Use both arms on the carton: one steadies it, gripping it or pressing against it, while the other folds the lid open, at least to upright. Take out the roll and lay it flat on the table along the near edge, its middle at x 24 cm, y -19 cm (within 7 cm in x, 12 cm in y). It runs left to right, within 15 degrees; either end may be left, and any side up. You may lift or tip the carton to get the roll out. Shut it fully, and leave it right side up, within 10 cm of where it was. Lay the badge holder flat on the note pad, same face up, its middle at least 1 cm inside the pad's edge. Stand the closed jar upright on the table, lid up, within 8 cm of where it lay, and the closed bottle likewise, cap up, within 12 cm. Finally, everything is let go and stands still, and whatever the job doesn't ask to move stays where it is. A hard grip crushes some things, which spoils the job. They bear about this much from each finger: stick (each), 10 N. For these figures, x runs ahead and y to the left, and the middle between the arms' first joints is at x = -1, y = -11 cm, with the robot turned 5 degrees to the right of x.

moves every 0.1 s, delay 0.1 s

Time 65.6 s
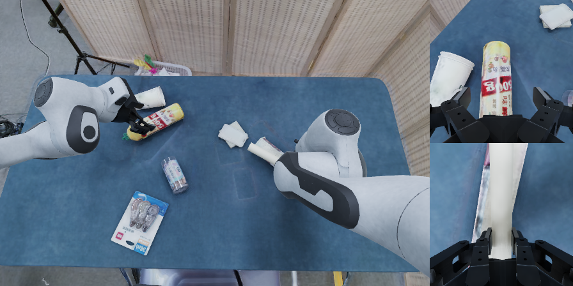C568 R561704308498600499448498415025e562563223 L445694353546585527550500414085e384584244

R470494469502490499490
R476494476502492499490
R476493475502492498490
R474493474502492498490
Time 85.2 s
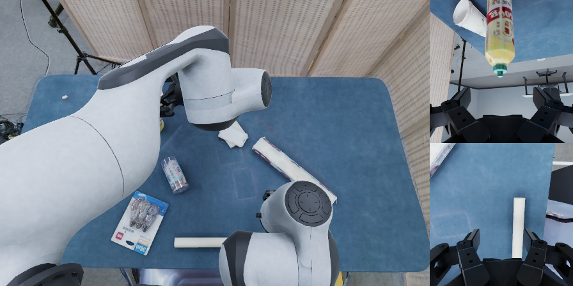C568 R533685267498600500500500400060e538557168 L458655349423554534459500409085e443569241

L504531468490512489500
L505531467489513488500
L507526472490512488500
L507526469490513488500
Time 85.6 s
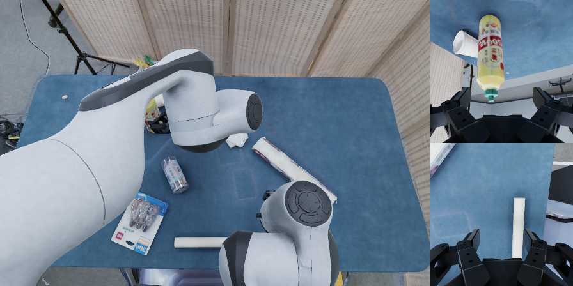C568 R533685267498600500500500400060e538557168 L460664340433563538448495415085e440564234

L509526467490514487500
L509522471491512489500
L509523469491512488500
L510524468490513488500
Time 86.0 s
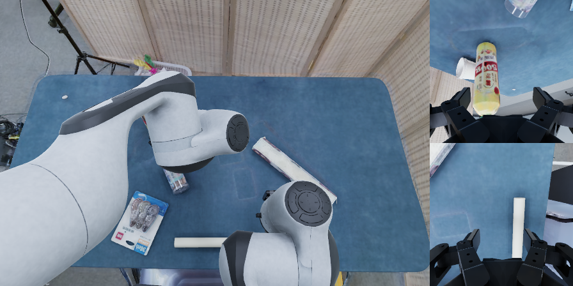C568 R533685267498600500500500400060e538557168 L462672332444573540437493423085e438561227

L510521473492512489500
L509522472491512488500
L511523470491513487500
L510519475492511489500
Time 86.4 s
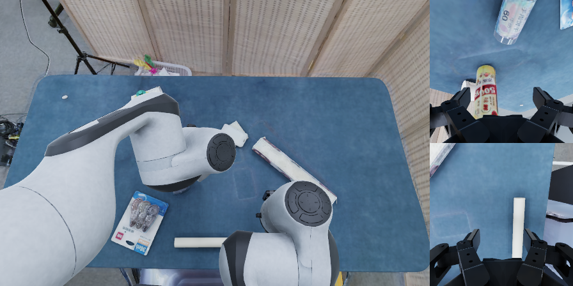C568 R533685267498600500500500400060e538557168 L464680323456581539427493432085e437559222

L509519474492512489500
L510518476492512489500
L510517478493511489500
L507510486495508491500
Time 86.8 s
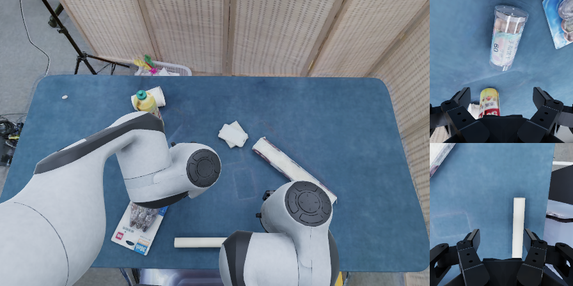C568 R533685267498600500500500400060e538557168 L466688313468588536418494443085e436558219

L506508490496506492500
L507505493497506492500
L508505494497506492500
L507504495497505493500
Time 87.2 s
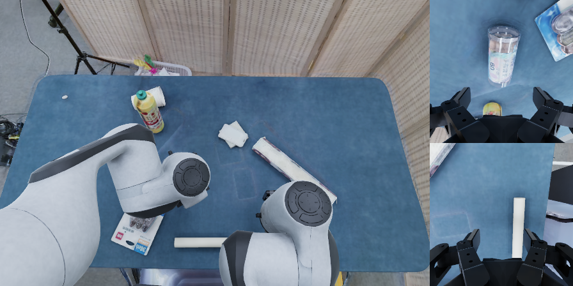C568 R533685267498600500500500400060e538557168 L467692308475591533414495449085e435557218

L506502496498504494500
L505501498499504494500
L506500499499503494500
L505500499499503494500
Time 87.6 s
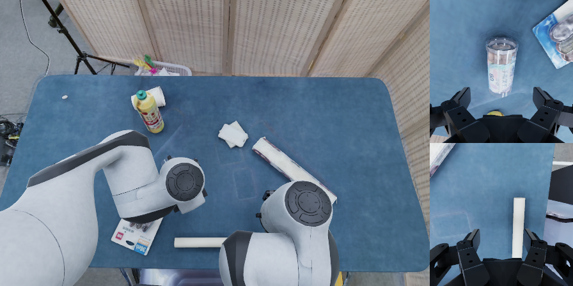C568 R533685267498600500500500400060e538557168 L468695305480593532412497453085e435557218

L505500500499503495500
L504498503499502495500
L504496505500501496500
L504494507500501496500
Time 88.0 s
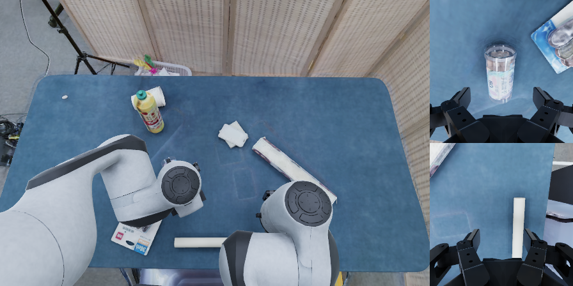C568 R533685267498600500500500400060e538557168 L468697303482594530411497455085e435557218

L504494507501501496500
L504494507501500496500
L504494507501500497500
L502495506
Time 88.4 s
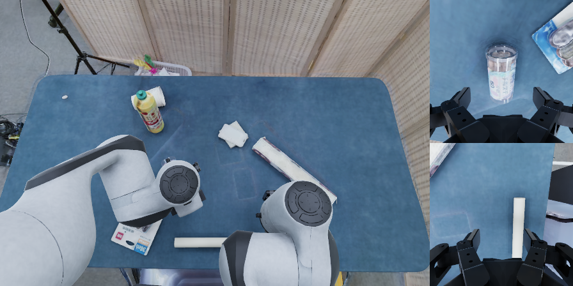C568 R533685267498600500500500400060e538557168 L468696303484594530410499455085e435557218

L502496505
L502498503
L502499502
L502500501
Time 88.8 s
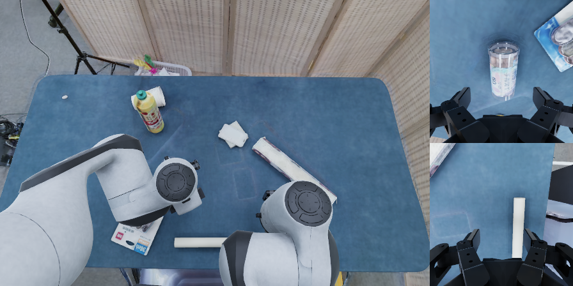C568 R533685267498600500500500400060e538557168 L468695304485594531410500455085e435557217

L502501501
L502501501
L502501501
L502501501
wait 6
L495516501
L491529502499499500500
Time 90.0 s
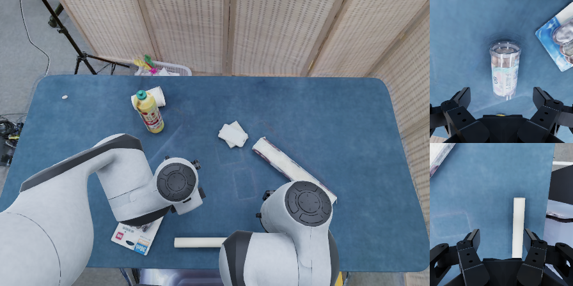C568 R533685267498600500500500400060e538557168 L469695305485594531410500456085e435557218

L492530503
L495536504
L498535506
L501533507
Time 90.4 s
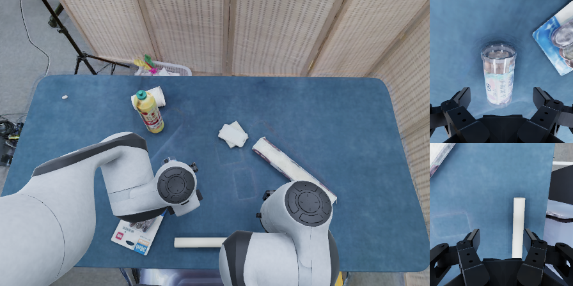C568 R533685267498600500500500400060e538557168 L466702304483594531410498455085e434559224

L502525506
L503522505
L503518504
L503516503
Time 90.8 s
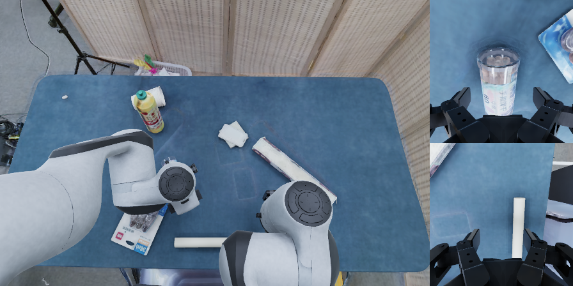C568 R533685267498600500500500400060e538557168 L465709305484594530411499455085e433562233

L503515503
L503515502
L503514502
L503514502
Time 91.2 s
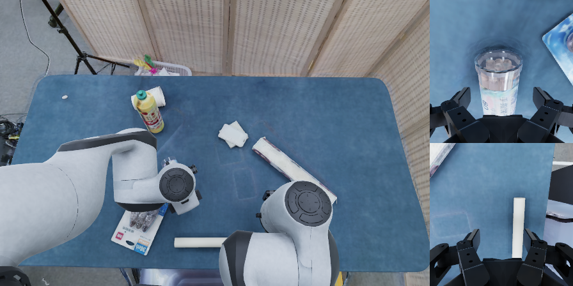C568 R533685267498600500500500400060e538557168 L465712306484594530411499455085e432564236

L503513502
L503511502
L504508502
L503506501
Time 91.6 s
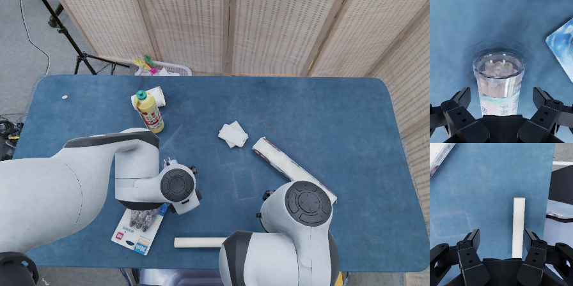C568 R533685267498600500500500400060e538557168 L465715306484594530411499455085e432566239

L503504501
L503503501
L503503500
L502503500
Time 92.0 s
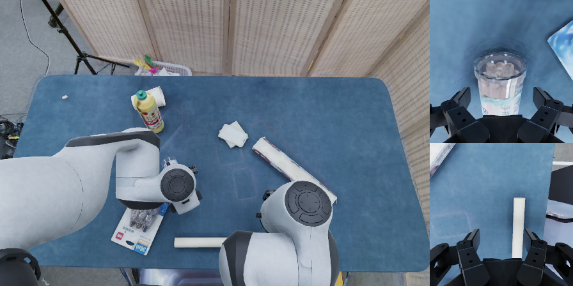C568 R533685267498600500500500400060e538557168 L466715306484594530411499455085e433566239

L502503500
L501502500
hold
hold
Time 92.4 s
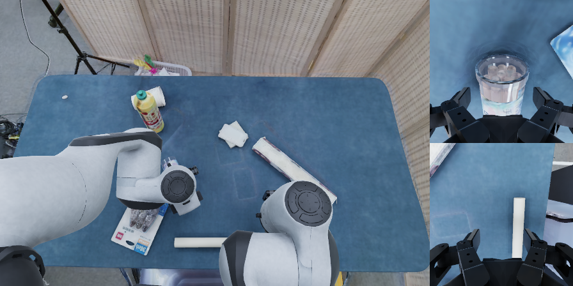C568 R533685267498600500500500400060e538557168 L466716306485594530411500455085e433566240

hold
hold
hold
L499499500500500500460
L499499500500500500460
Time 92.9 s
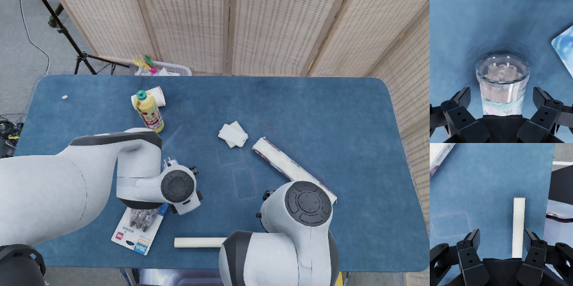C568 R533685267498600500500500400060e538557168 L466716306485594530411500455085e433567240

L499499500500500500460
L499499500500500500460
L499499500500500500460
L499499500500500500460
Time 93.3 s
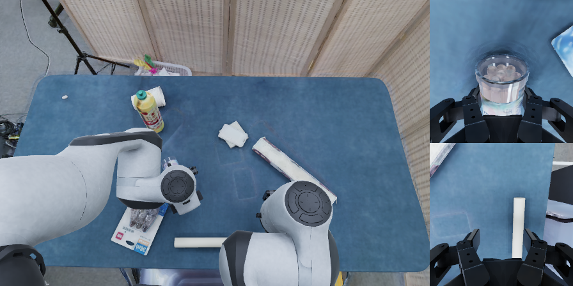C568 R533685267498600500500500400060e538557168 L466716306485594530411500455050e433567240

L499499500500500500460
L499499500500500500460
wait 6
L499487500498496495490
L500475500496493490490
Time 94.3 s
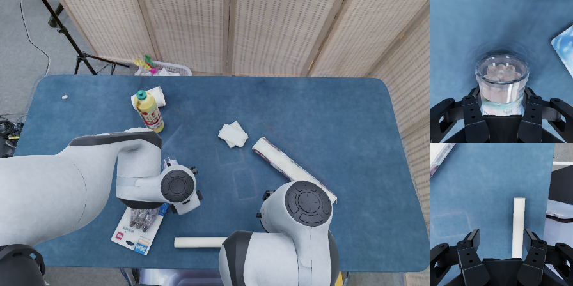C568 R533685267498600500500500400060e538557168 L466716307485594530411501454050e433566240

L499468500494490485490
L496464498494489483490
L493469493494488482490
L494476489493487482490
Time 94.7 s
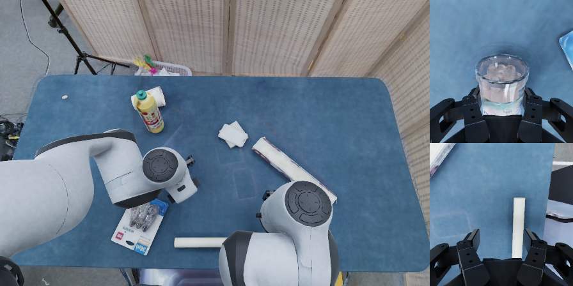C568 R533685267498600500500500400060e538557168 L468709310499597522418512444050e429564236

L495483487492487482490
L498487487492487481490
L499488489492487481490
L499489491492487481490
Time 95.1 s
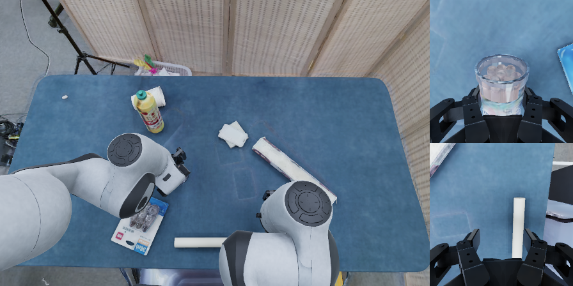C568 R533685267498600500500500400060e538557168 L467703309516597516431523431050e424561230

L501491492490487480490
L505493492489488478490
L510494493489488476490
L514493495489488474490
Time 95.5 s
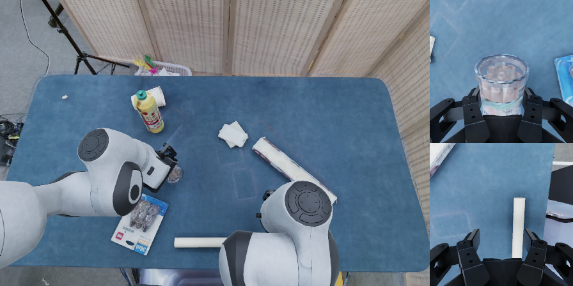C568 R533685267498600500500500400060e538557168 L463699309529595513446527420050e415561227

L516492496489488472490
L517491497489488471490
L518489499490488470490
L518488499490487470490
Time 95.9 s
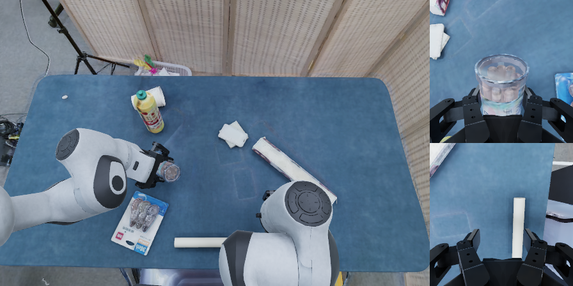C568 R533685267498600500500500400060e538557168 L463698308546588510465528411050e400565228

L519488499491487470490
L519488499491487470490
L519488499491488470490
L518489499491488471490
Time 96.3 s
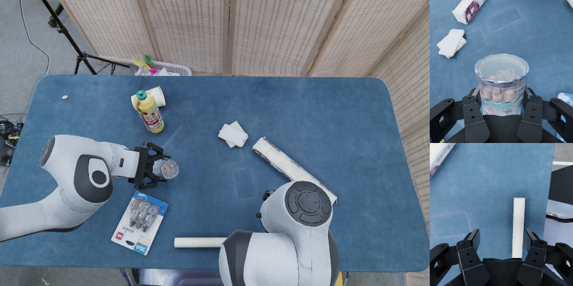C568 R533685267498600500500500400060e538557168 L463697309563576512486526404050e384574228

L517490499491487471490
L515492499491487471490
L515492500492487470490
L515492500492487470490
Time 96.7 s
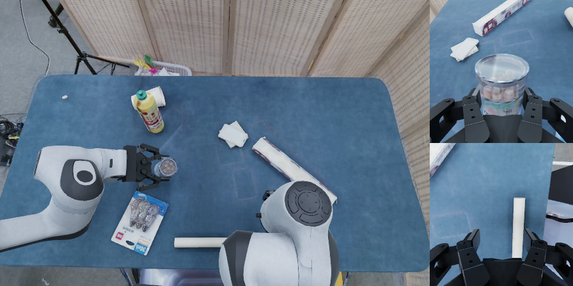C568 R533685267498600500500500400060e538557168 L464696309577562516505518402050e371585226

L514493501493487472490
L514493501494487473490
L513496502495488476490
L513499502496490479490
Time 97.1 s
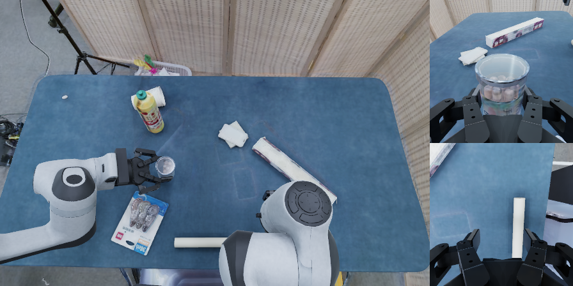C568 R533685267498600500500500400060e538557168 L464696309586546522521506403050e359599223

L513503501498493484490
L513506501499496489490
L512507502500498492490
L511507502500499494490
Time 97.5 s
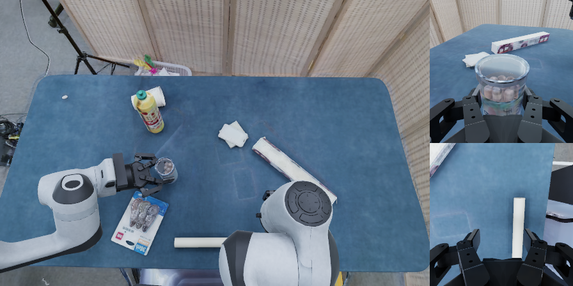C568 R533685267498600500500500400060e538557168 L465698309589536527529500404050e353610220

L510507502500500496490
L511507502501500497490
L512508502501501497490
L513509502501501497490
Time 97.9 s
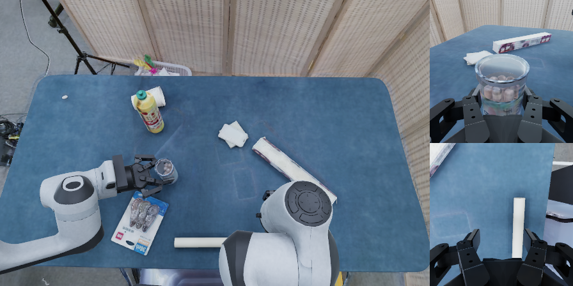C568 R533685267498600500500500400060e538557168 L464701309589535528530500405050e352613220

L513508502500501497490
L513506502500501497490
L513503502501501497490
L513501501501501497490
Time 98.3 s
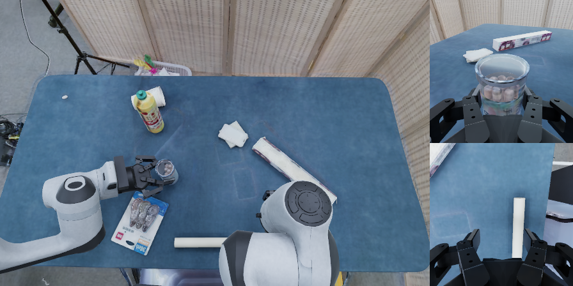C568 R533685267498600500500500400060e538557168 L464703309589535528530499405050e352615221

L513500501501501497490
L513500501501501497490
L512500501501501497490
L511500501
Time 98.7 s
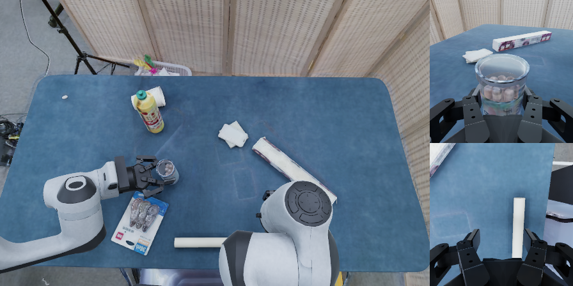C568 R533685267498600500500500400060e538557168 L465703309590534528530500404050e352616222

L508500501
L504500501
hold
hold
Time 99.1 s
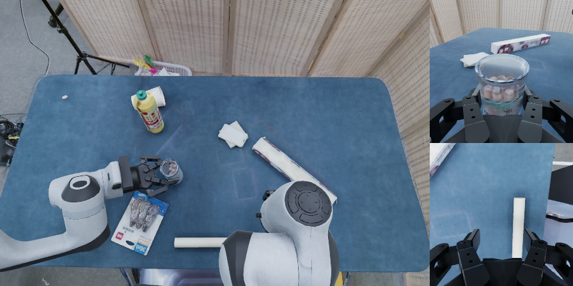C568 R533685267498600500500500400060e538557168 L468703309591532527529499404050e352618223

L497501499
L497501499
L497501499500500501535
L497501499500500501535
